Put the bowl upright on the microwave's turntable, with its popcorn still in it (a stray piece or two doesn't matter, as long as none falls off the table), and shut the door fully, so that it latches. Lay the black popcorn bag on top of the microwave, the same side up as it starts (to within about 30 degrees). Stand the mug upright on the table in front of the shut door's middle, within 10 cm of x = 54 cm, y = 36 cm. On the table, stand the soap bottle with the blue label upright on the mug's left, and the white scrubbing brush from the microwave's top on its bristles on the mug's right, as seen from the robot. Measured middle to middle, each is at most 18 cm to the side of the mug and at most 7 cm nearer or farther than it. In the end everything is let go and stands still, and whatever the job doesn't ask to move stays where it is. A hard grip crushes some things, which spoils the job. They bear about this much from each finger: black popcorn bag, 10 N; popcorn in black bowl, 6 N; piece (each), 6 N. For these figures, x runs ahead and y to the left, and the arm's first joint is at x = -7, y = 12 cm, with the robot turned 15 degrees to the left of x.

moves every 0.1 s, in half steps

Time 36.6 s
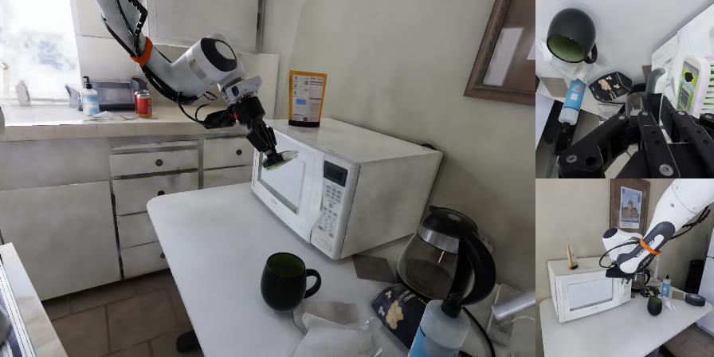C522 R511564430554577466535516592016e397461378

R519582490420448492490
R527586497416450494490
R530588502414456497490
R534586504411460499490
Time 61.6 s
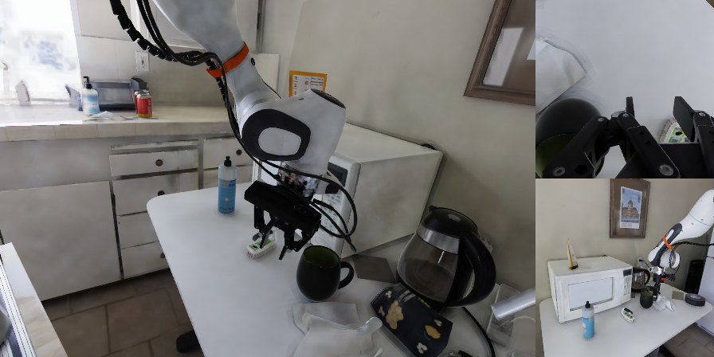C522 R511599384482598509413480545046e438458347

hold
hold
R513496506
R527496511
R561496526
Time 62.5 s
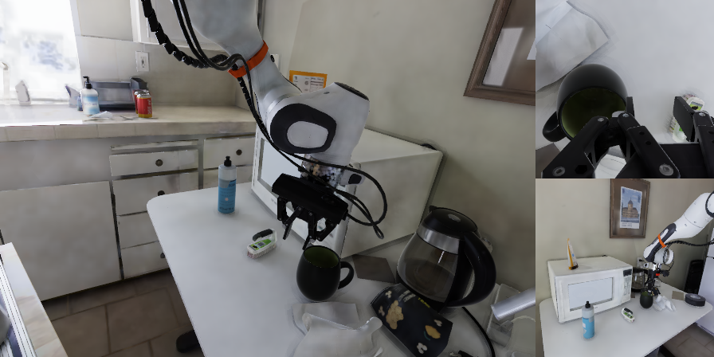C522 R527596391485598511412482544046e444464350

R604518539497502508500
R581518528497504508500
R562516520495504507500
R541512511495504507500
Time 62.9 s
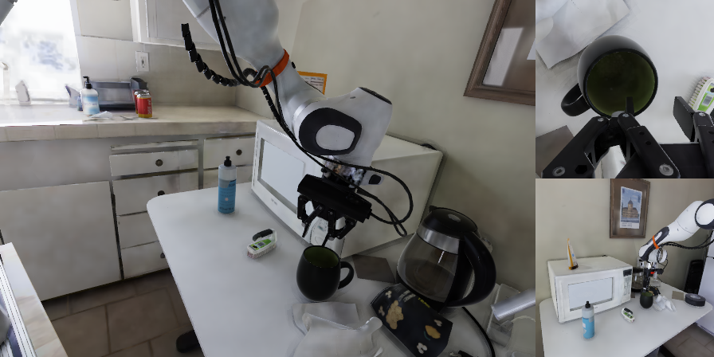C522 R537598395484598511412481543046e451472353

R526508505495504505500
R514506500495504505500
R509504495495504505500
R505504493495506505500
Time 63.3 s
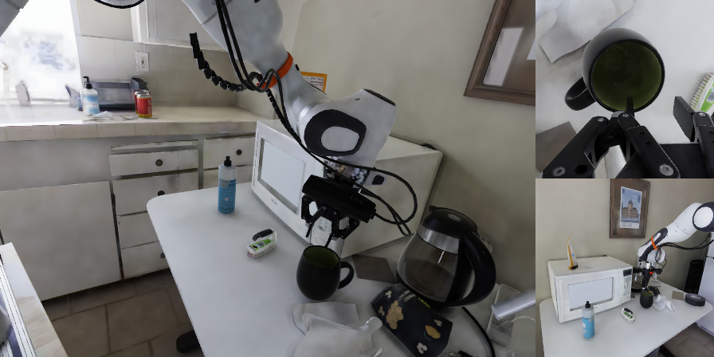C522 R539598396484598511412481543046e452474354

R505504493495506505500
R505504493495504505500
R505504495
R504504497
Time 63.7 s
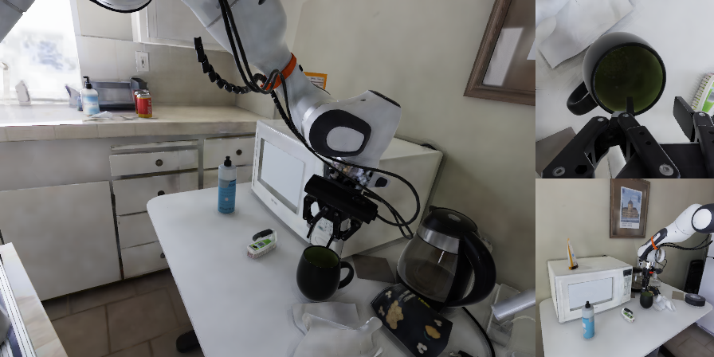C522 R540599395481598510413479545046e453475354

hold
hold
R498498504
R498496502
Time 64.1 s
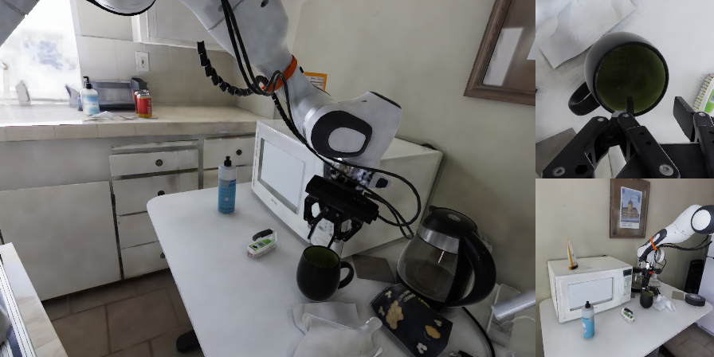C522 R540599396481598509413479545046e454476354

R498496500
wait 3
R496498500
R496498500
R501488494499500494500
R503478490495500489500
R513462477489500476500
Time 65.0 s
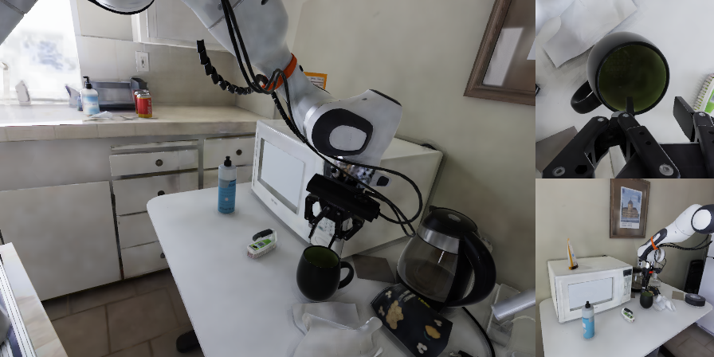C522 R541598395483598508413481545046e453475354

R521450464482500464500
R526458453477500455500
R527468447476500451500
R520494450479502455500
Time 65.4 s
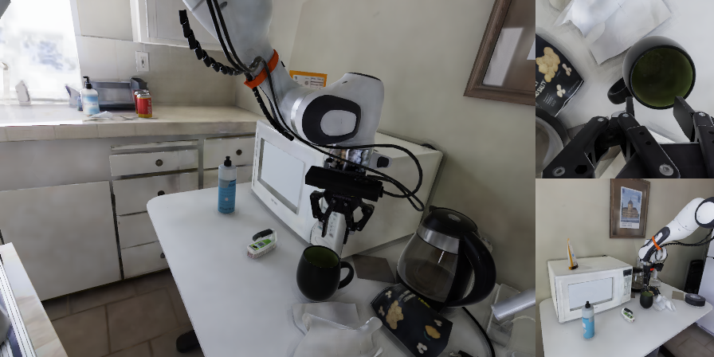C522 R548592389504600496411505545046e448470355

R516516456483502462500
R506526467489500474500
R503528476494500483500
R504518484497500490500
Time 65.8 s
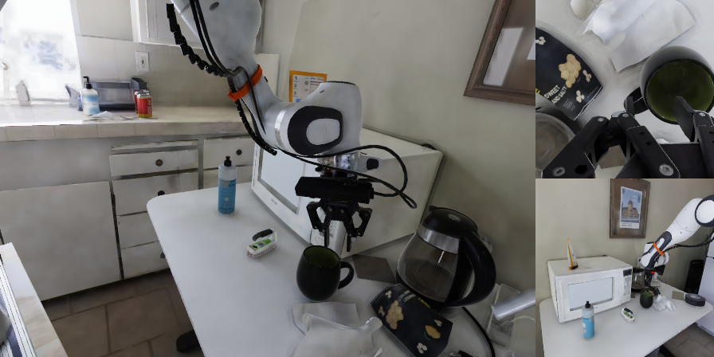C522 R549596386515598490412518544046e445468357

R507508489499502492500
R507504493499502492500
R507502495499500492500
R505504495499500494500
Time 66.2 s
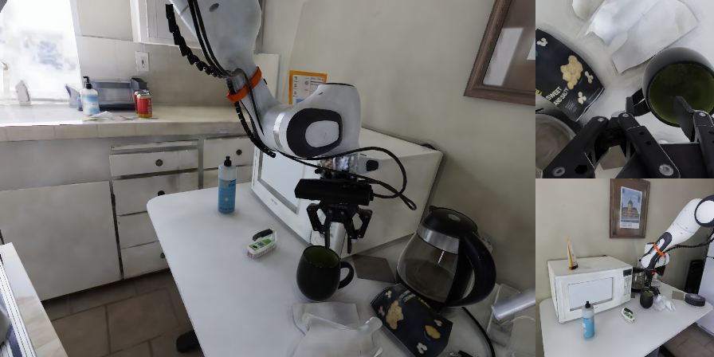C522 R549596385516598490413519545046e445468357

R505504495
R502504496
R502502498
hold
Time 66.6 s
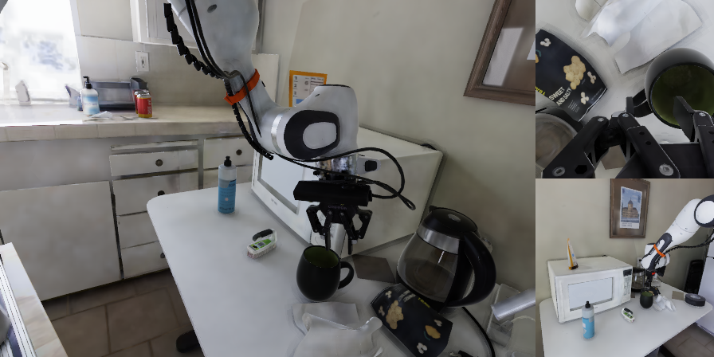C522 R549596384518598490413521545046e445469358

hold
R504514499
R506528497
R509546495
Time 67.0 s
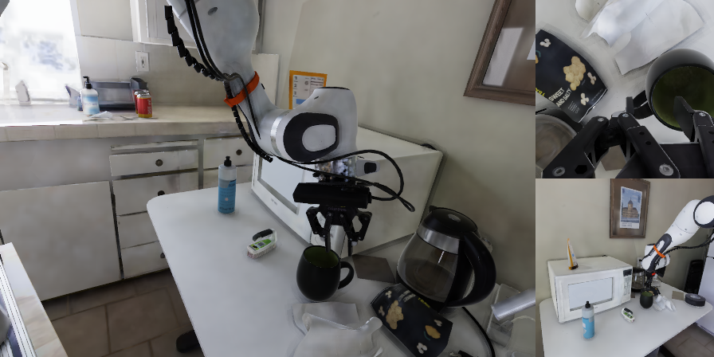C522 R550598384519598489413521544046e445469359

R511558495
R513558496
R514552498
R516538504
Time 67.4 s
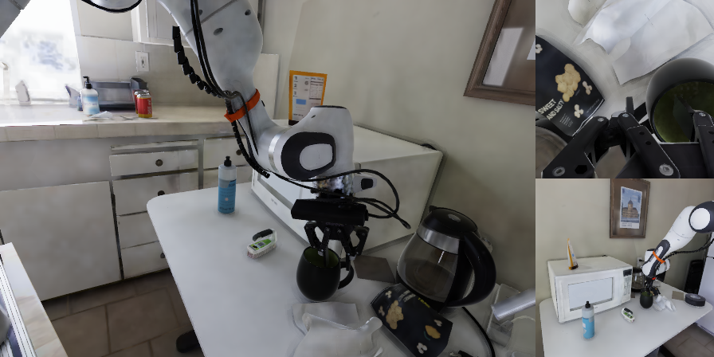C522 R550606382519597488413522544046e448473360

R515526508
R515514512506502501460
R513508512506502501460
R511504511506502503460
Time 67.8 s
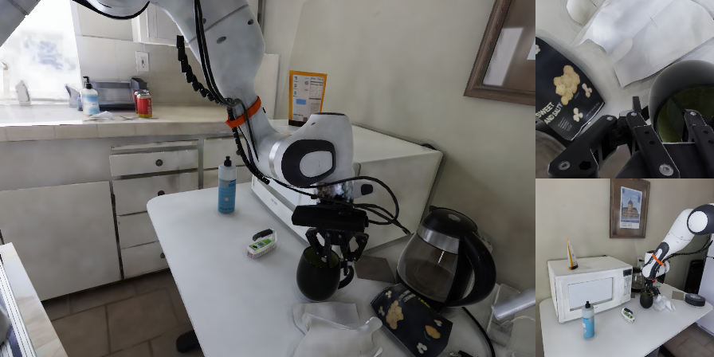C522 R550609382520597488413523544029e449475361

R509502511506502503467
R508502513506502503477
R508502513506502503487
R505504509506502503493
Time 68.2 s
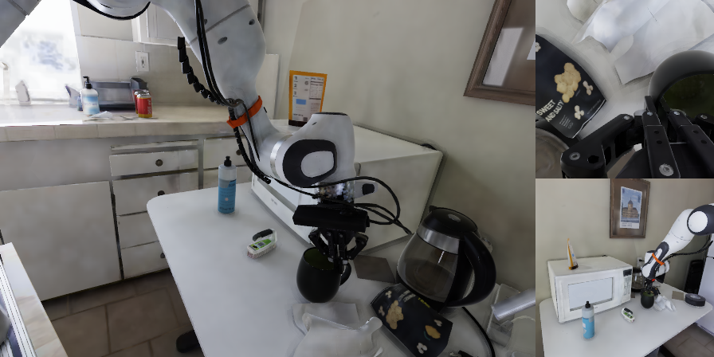C522 R551608382520597489413523544008e449475360

R503504506504500502492
R501504506502500502492
R497504506
R497504506
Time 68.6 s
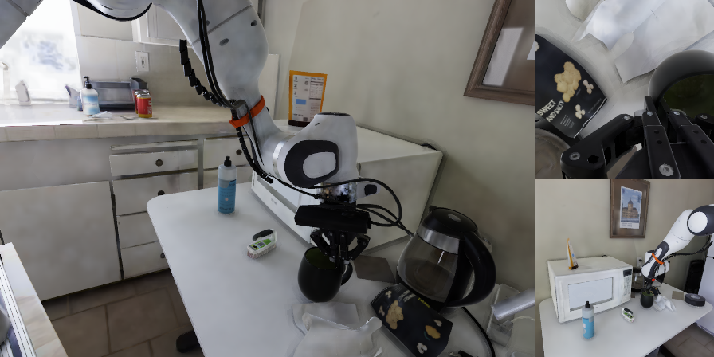C522 R552609383519598490414522546008e450476360

R496504503
R496502501
R496502500
R494502499
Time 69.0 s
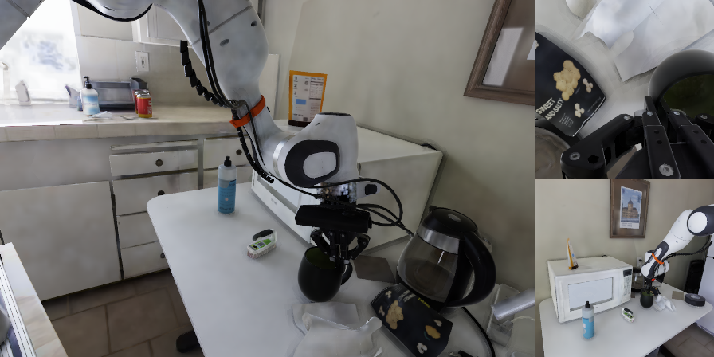C522 R552609383519598490413521545008e450476360

R494502499
R494502499
R494496499
R494488499
R494470499
R496454500
R496444498
R499434496
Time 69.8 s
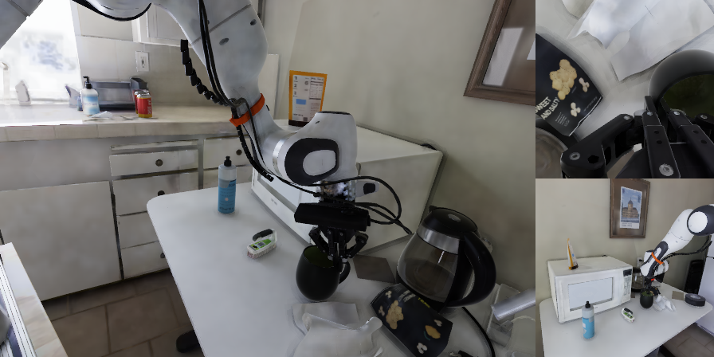C522 R551608384518598490413520545008e450475360

R503434492
R505440491
R503450488
R503456488
